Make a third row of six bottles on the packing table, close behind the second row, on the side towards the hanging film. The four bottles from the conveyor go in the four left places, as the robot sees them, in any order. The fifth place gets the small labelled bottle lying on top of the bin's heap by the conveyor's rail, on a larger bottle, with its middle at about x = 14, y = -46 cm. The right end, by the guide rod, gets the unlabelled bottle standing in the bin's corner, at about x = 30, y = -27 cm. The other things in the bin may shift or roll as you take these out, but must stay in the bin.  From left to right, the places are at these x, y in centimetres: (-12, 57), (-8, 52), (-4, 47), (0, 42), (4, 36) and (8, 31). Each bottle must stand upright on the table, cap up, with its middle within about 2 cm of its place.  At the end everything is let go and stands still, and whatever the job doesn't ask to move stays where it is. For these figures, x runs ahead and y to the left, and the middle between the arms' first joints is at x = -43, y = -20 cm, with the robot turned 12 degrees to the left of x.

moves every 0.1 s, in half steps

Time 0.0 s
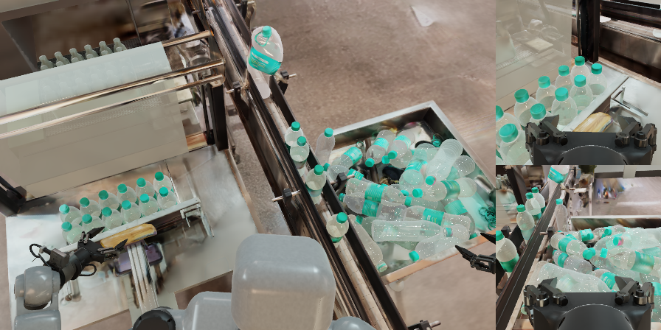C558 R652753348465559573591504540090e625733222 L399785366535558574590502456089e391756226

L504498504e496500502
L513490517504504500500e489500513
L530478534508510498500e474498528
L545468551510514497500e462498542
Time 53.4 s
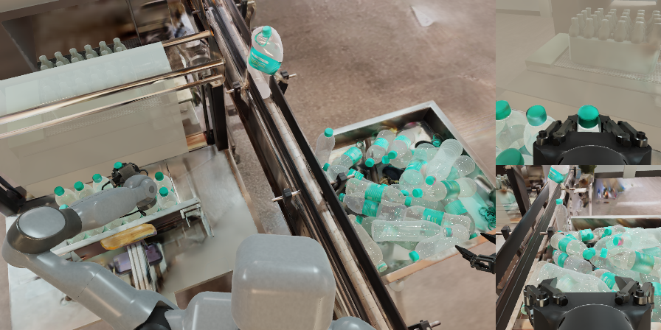C558 R652753348465559573591504540090e625733222 L383798435448556564578500563030e382702326

L502506496
L502504498
hold
hold
L497506488
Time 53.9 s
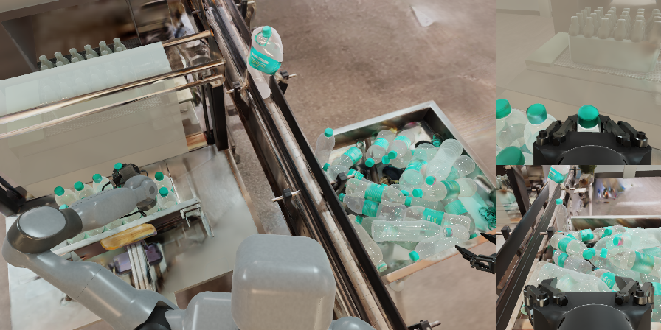C558 R652753348465559573591504540090e625733222 L383799435448556564578500563030e383702326

L493512478
L490514473
L493508478
L495510486
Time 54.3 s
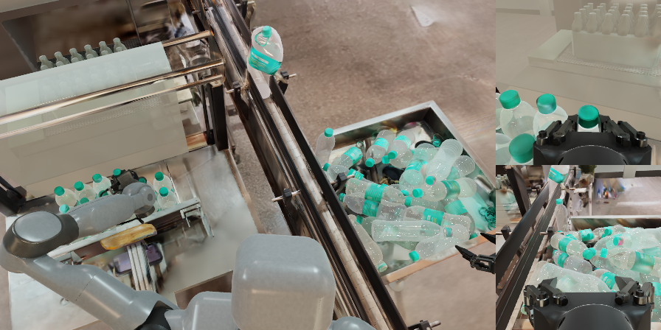C558 R652753348465559573591504540090e625733222 L382802430448556564578501563030e381703324

L498514492
L498512494500500500518
L500510494500500500518
L500510492498500498516
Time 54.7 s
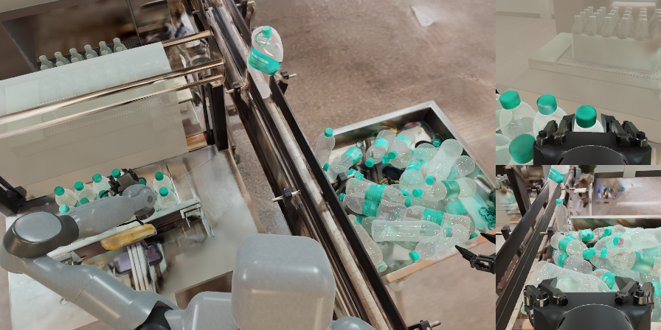C558 R652753348465559573591504540090e625733222 L381802430447554565578500563042e380704324

L500512492496500498505
L500510494
L500506494
L500506496
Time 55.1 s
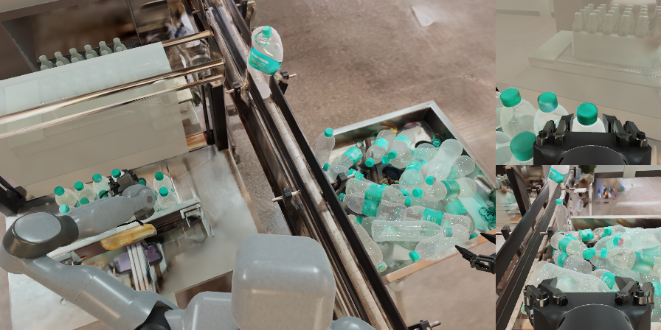C558 R652753348465559573591504540090e625733222 L381803429448555565578500563046e380704323

L504496492500500500514
L509484487500500500514
L511474485500500500510
L511472487
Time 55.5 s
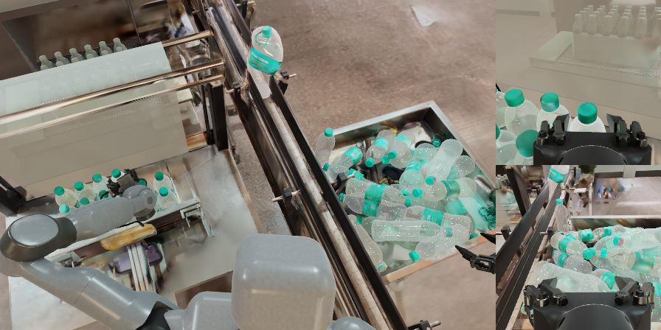C558 R652753348465559573591504540090e625733222 L383799427448555565578500562059e380702321

L511476485
L511476485
L511476485
L511476485
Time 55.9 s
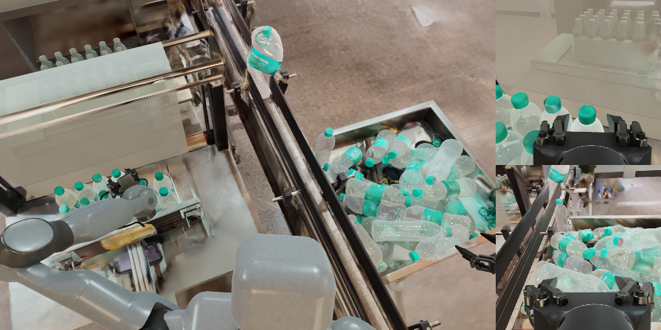C558 R652753348465559573591504540090e625733222 L385795425448555565578500562060e379700318

L507486490
L502494494
L498500496
hold
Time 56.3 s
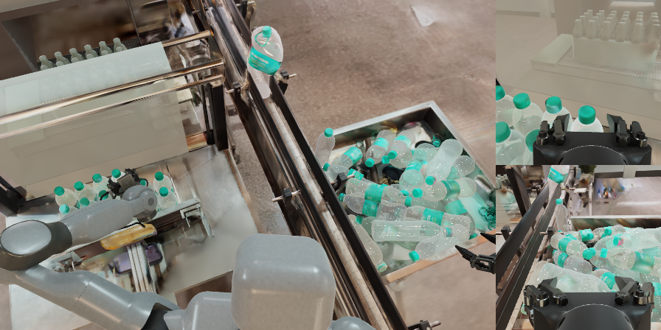C558 R652753348465559573591504540090e625733222 L386793424448555565578500562060e379700317

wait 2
L507492514502504502500e504496506
L531468556504516506500e517488523
L577436612511534513500e537476548
L630410656515550517500e557472573
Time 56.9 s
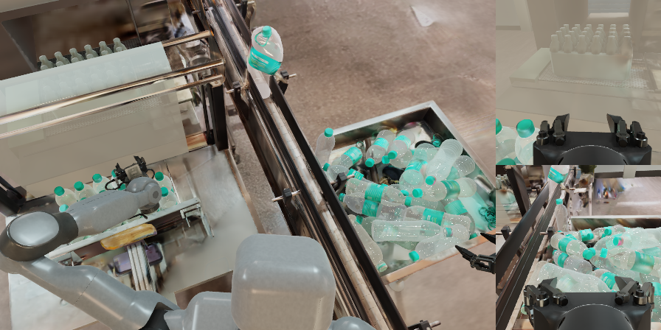C558 R652753348465559573591504540090e625733222 L397785439457549576588503548060e384697323

L695408675513564519500e576474592
L763414672513574517500e593484607
L676454597507544510500e560496568
L709470577504548506500e570506572
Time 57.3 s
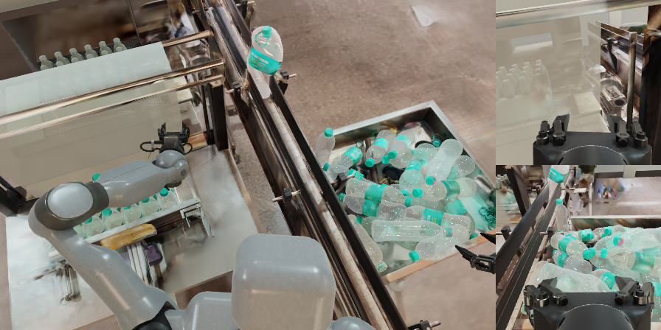C558 R652753348465559573591504540090e625733222 L436771465485541590599510513060e397693338

L813480575500570508500e602518596
L747480547502552504500e580514571
L743496513498548498500e578526563
L814512487492564498500e605546576
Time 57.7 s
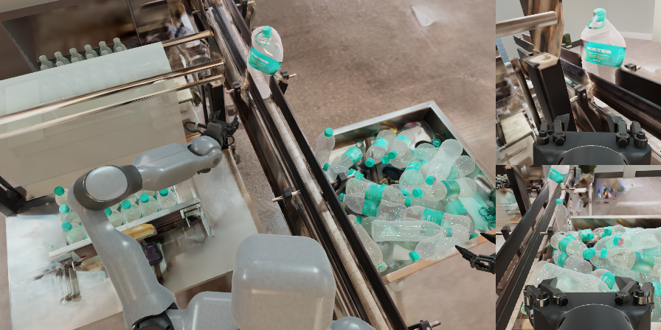C558 R652753348465559573591504540090e625733222 L496769473525542587593513467060e415698354

L751504477496548496500e584532557
L710508459494540494500e575540544
L741516435488548493500e587554547
L695510438492536492500e572538536
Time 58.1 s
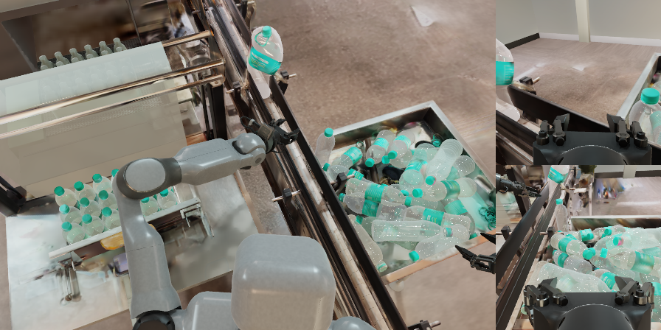C558 R652753348465559573591504540090e625733222 L546772462554546570577507436060e434706365

L639506447492526492500e553536523
L625504448492526492500e549538521
L621506441492524492500e549530517
L545504479496508496500e518514507
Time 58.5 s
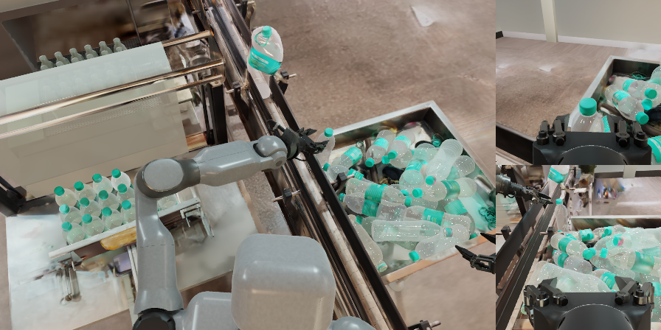C558 R652753348465559573591504540090e625733222 L568773452566547559567500425060e443711369

L504498504
hold
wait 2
L508506504
L513508509
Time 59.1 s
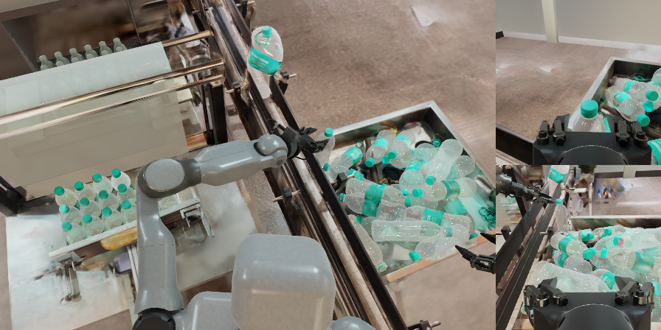C558 R652753348465559573591504540090e625733222 L569773453566547559567500426060e444712369

L517510509
L515508511
L513508509e506530508
L511508509e504534508
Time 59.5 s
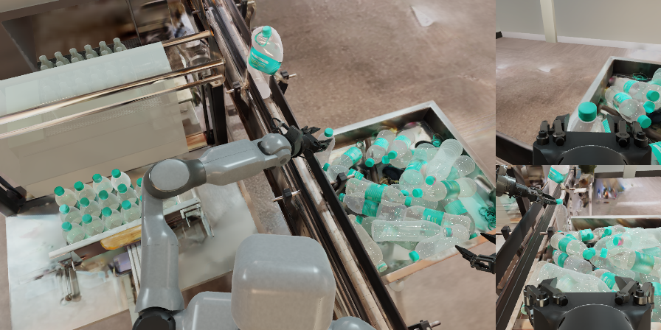C558 R652753348465559573591504540090e625733222 L572775455566547559566500425060e447716370

L509508509
L509504509
L512504503
L510504503
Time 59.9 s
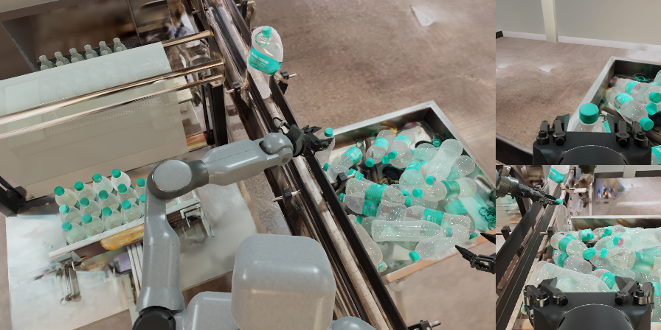C558 R652753348465559573591504540090e625733222 L573775457566547559567500426060e448719371

L508504504e502526506
L508506506e500528506
L506506506
L506502506500500500489
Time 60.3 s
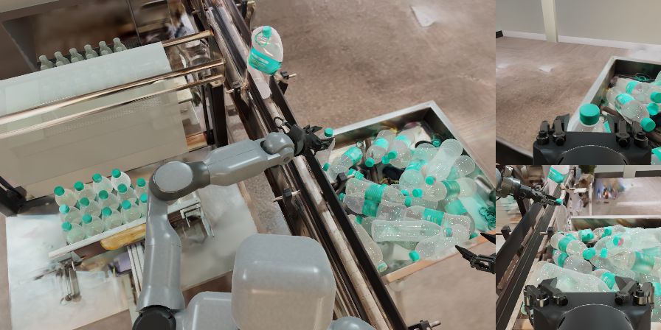C558 R652753348465559573591504540090e625733222 L574776458566547559567500426058e449722372

L508502504500500500489
L508504504500500500491
L508506504e504524504
L510506503e504528504
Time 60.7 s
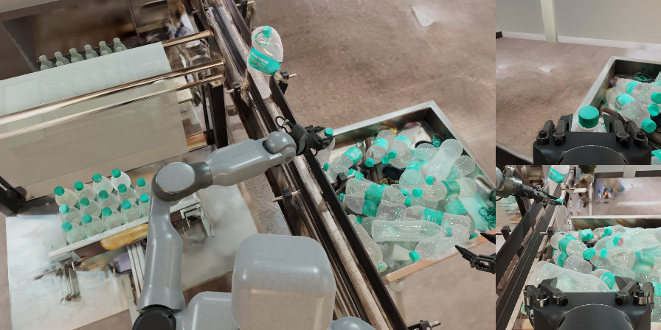C558 R652753348465559573591504540090e625733222 L576777459566547559566500425049e450724372

L508506504
L504502504
L504500502500500500460
L502500500500500500460
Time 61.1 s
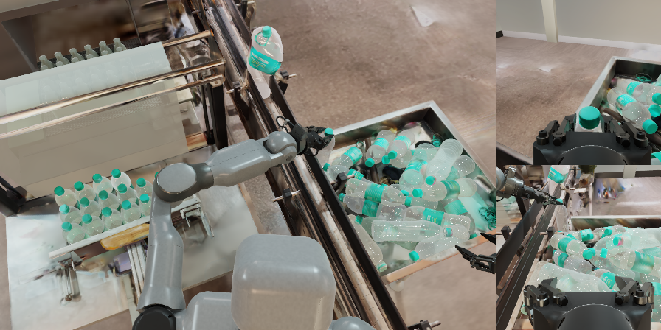C558 R652753348465559573591504540090e625733222 L576777459566547559567500426033e450726372

L504500498500500500463
L502500498500500500472
L502500498500500500472
L502500498500500500472
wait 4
L502446504502502498490e496484498
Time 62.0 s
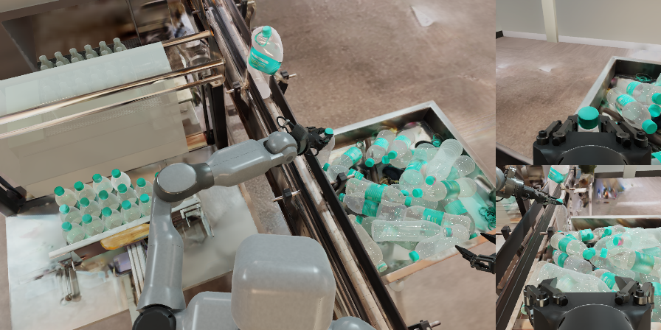C558 R652753348465559573591504540090e625733222 L576777459566547559567500426029e450724372

L502322504504508496490e485448491
L496208498507510490490e475414483
L496262506509504487490e481434485
L492348496508502492490e487458489
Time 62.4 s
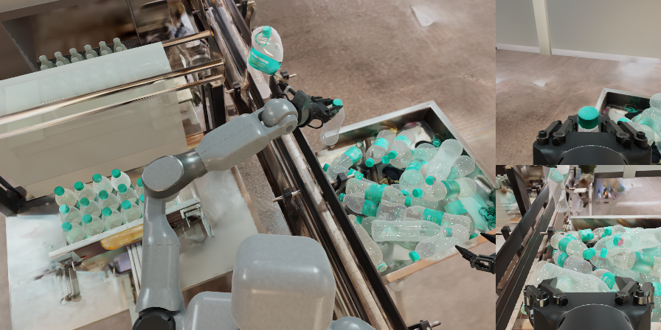C558 R652753348465559573591504540090e625733222 L576738458570544556563500422029e447714370

L492454492e494486496
L498456498
L498476504
L498486504
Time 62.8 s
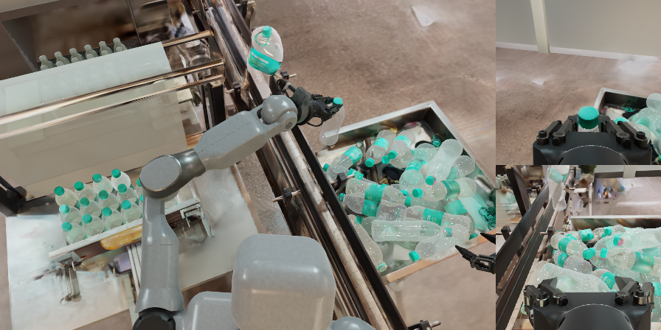C558 R652753348465559573591504540090e625733222 L576735457571544556562499422029e447713370

L498486504
L498488504
L498490504
L498492502
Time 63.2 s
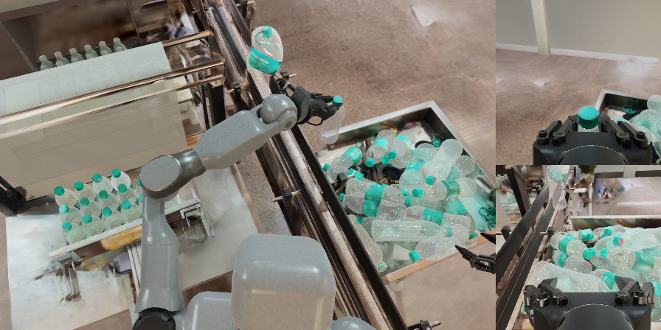C558 R652753348465559573591504540090e625733222 L575734457571543556562500422029e447713369

L500496500
hold
hold
hold
L480490503502498502490e486488495
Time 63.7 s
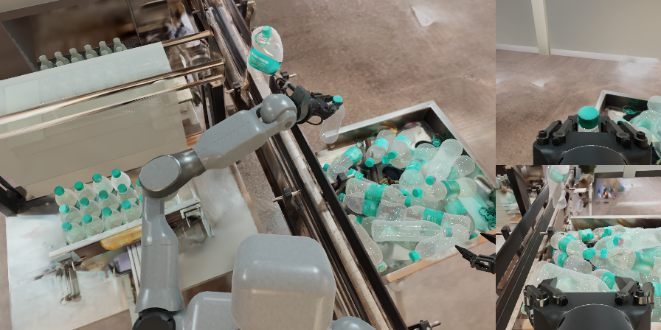C558 R652753348465559573591504540090e625733222 L575733457571543556563500422029e447713369

L427470512504490504490e451458481
L351448525506476508490e405422458
L283438525507464510490e370402430
L248448505502458508490e352402403
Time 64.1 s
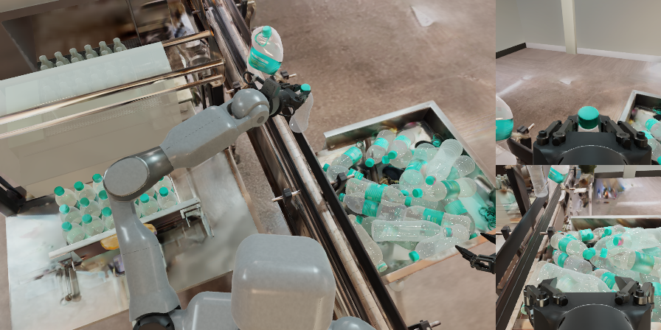C558 R652753348465559573591504540090e625733222 L541722461557543570576503436029e426698359

L240472480494456506490e355418385
L263500458488458501490e373444384
L315516451488466497490e400468400
L389520461490480499490e440486436
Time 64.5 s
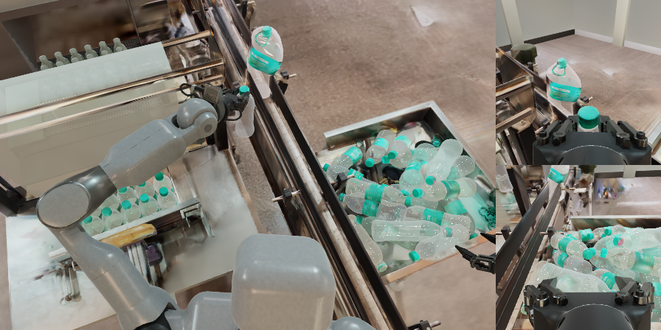C558 R652753348465559573591504540090e625733222 L498721455537548580591499459029e403687339

L459514478494494500490e478494473
L494506494
L498506500
L498504502
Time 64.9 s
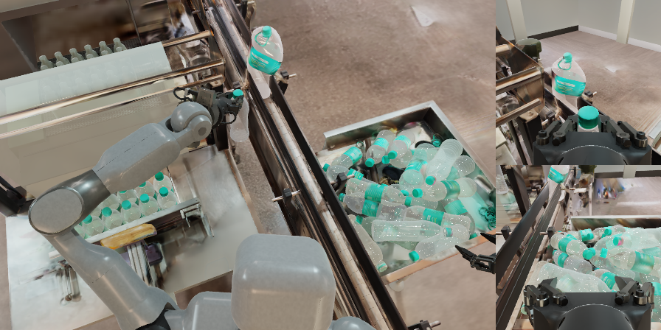C558 R652753348465559573591504540090e625733222 L495722453536549579591498460029e400687336

L498504502
L498504500
L498504500
hold
L479514509502494502490e496502498
L422546531504480502490e481512491
L345592548506462502490e461524480
L280636543504448504490e446538471
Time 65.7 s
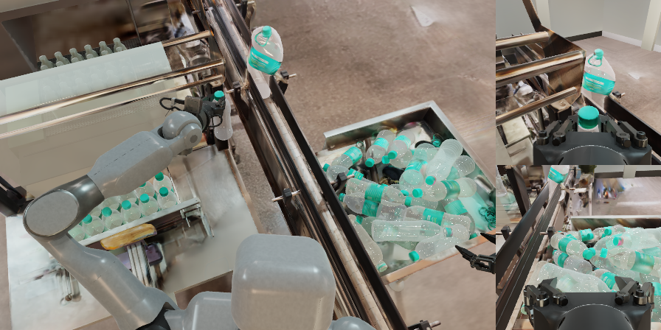C558 R652753348465559573591504540090e625733222 L473733460520546587598499478029e395690333

L250672515500442504490e440544468
L250688477500440502490e440548464
L266694438496444502490e444550461
L306678414492452500490e452546463
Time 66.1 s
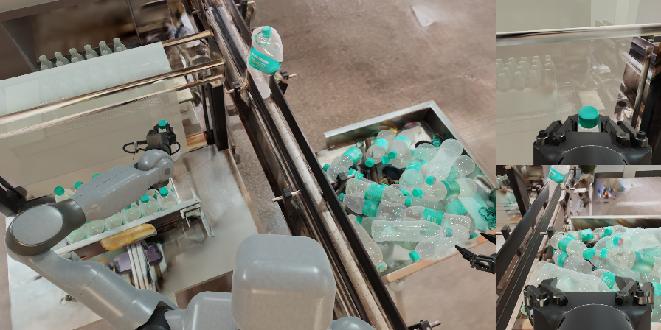C558 R652753348465559573591504540090e625733222 L423768455482545588598500520029e384699326

L358640412494464498490e464536470
L422586439496480500490e479522481
L474534472498492502490e494508494
hold
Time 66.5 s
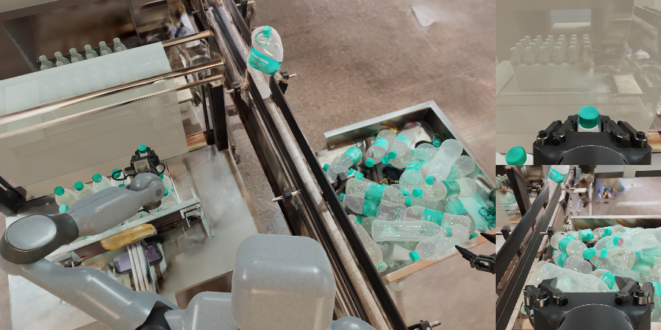C558 R652753348465559573591504540090e625733222 L408783445470547583594500534029e380704322

L506500500
hold
hold
hold
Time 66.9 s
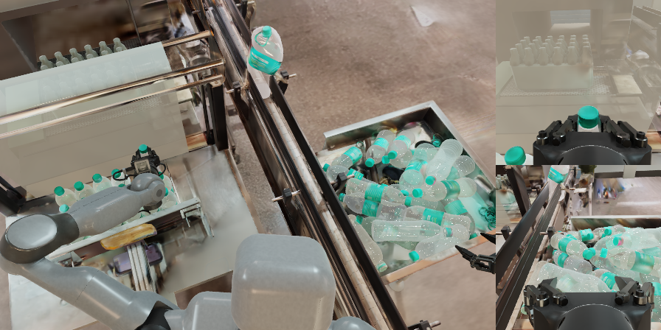C558 R652753348465559573591504540090e625733222 L408783445470547583594500534029e380704323

hold
L500512500
L502524500
L502532498
L502532500
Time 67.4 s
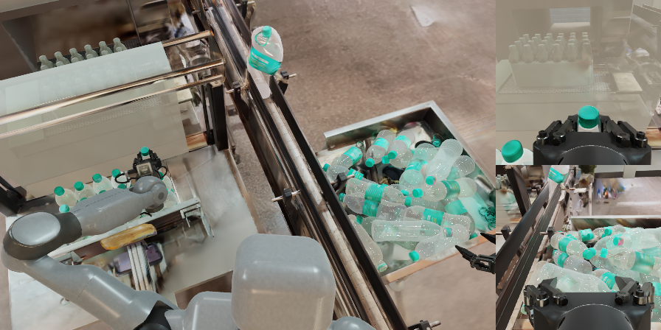C558 R652753348465559573591504540090e625733222 L409786445470546583594501534029e380704324

L500530500
L500530500
L500522500
L506522498
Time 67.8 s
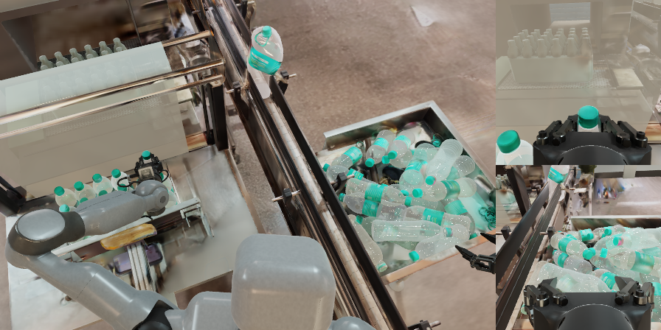C558 R652753348465559573591504540090e625733222 L409792444470547583594501534029e381706327

L510524497
L512528495
L512528493
L514528493
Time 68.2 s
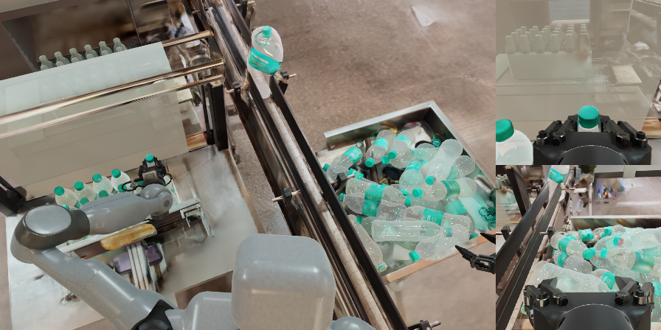C558 R652753348465559573591504540090e625733222 L411797444470546583594500534029e383707331

L514528493
L508520496
L506516498
L506516498
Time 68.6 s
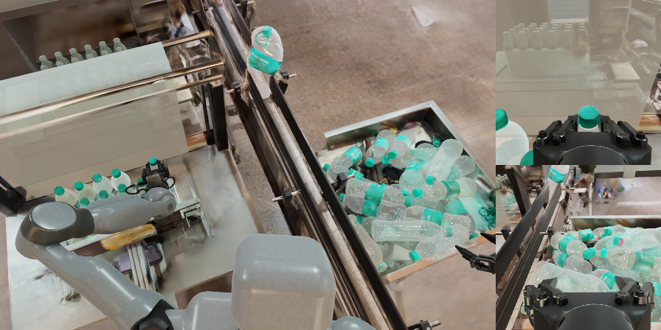C558 R652753348465559573591504540090e625733222 L413801443470546583594500534029e384708333

L504514496498500500519
L498512494498500500519
L496510494498500500516
L496512494496500500505
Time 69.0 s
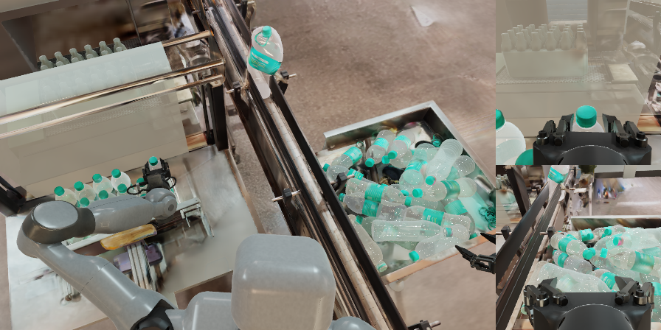C558 R652753348465559573591504540090e625733222 L414801444471545584594500533046e385709334

L496514492
L496512492
L496508494
L499496490498498498514
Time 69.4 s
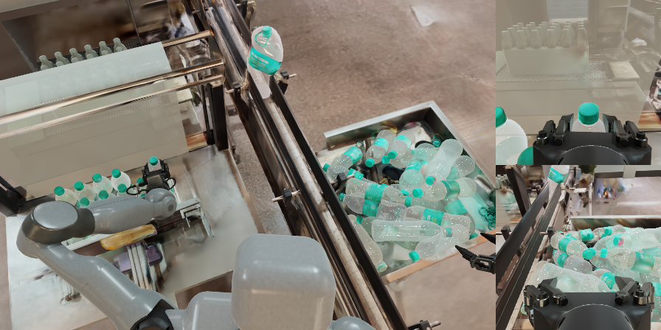C558 R652753348465559573591504540090e625733222 L414802443470546584594501533046e384709334

L505484486500500498514
L505474484500500500509
L505476482
L507474484
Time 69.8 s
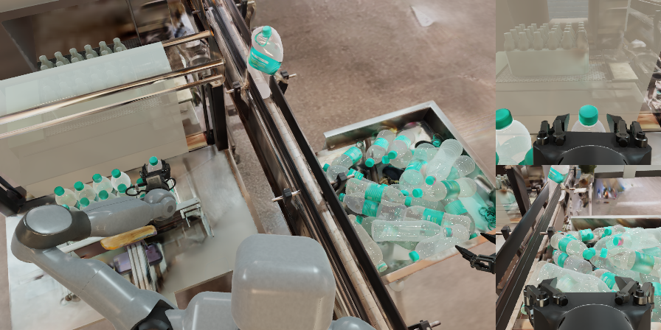C558 R652753348465559573591504540090e625733222 L415797440470547583594500533059e383707330

L507476482
L507476482
L505476482
L503484490
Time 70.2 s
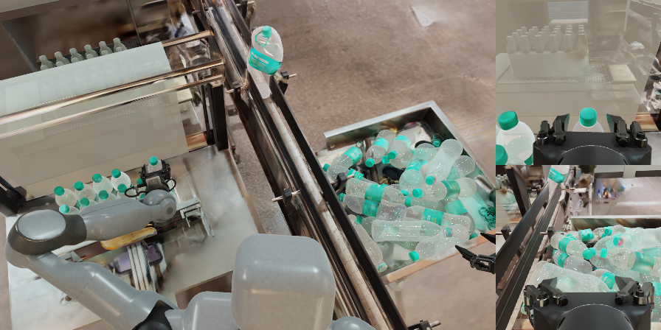C558 R652753348465559573591504540090e625733222 L416793437471547583594500533059e381705327

L502494496
hold
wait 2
L506490504500502500500e502494500
L531462518500512500500e508478496
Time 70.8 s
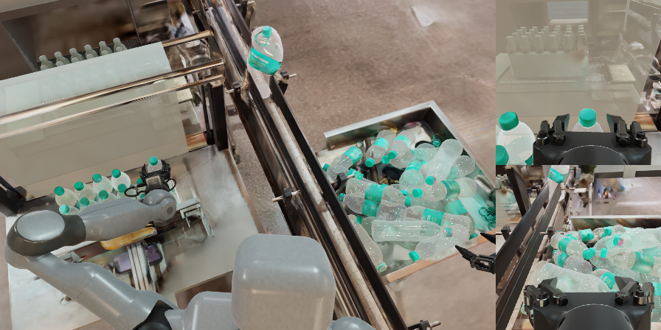C558 R652753348465559573591504540090e625733222 L418791437472548583595500532059e382703326

L566424534500524500500e513458489
L591386539500532502500e521440481
L612358533500538502500e526426468
L627340516500542500500e529418456
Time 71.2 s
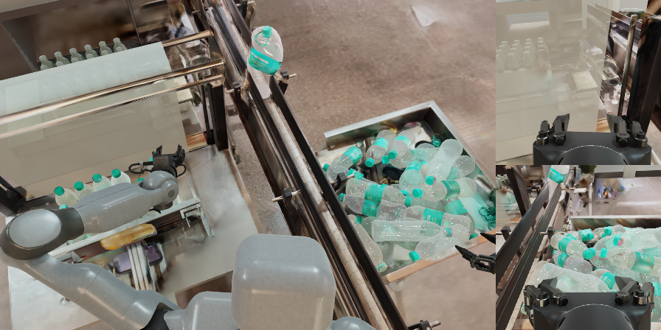C558 R652753348465559573591504540090e625733222 L438770442493550586600501508059e386692321

L632332490498544500500e530416440
L628336462496544500500e532420428
L621346441494540500500e531426422
L604366428494536500500e531438424
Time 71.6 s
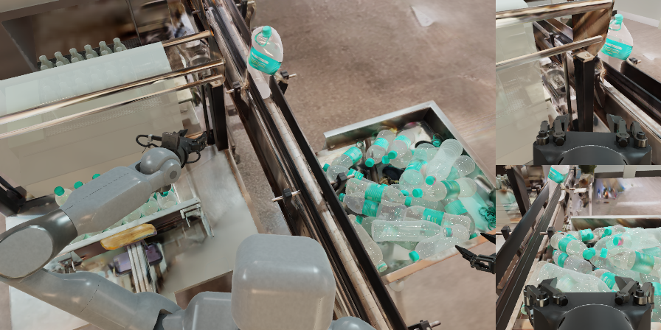C558 R652753348465559573591504540090e625733222 L461744435516555582598501480059e391678309

L586390427496530502500e526452428
L560420436496522502500e521468443
L539450458496514500500e512482465
L515476483e505492486
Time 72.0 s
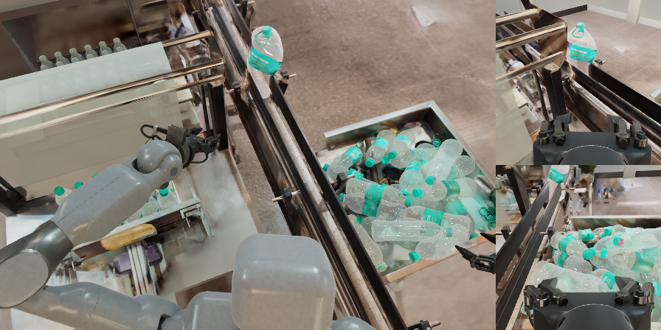C558 R652753348465559573591504540090e625733222 L475728422529558576593500464059e396670298

L504494498
hold
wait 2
R496504504e502504504
R489516517500496504500e511512511
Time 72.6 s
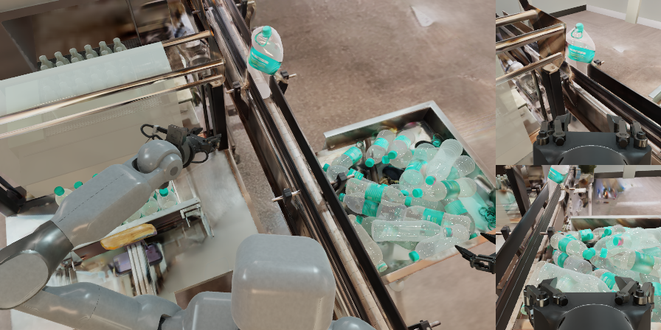C558 R652753349465559573591504541090e626734223 L475727421530558576593500464059e396670297

R474532536500490506500e522524527
R457548557499486510500e533534542
R438556576499480510500e539540556
R417560589499474510500e545544573
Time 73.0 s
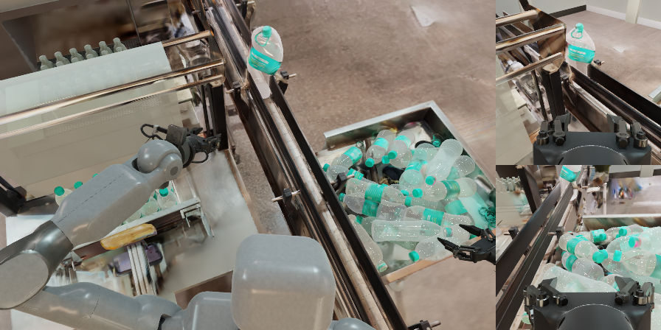C558 R643763360454557568586510549090e631740231 L475727421530558576593500464059e396670297

R398560600498470508500e547542587
R380554605498468504500e548536601
R364548606496464500500e547524613
R356538601496460494500e544506626
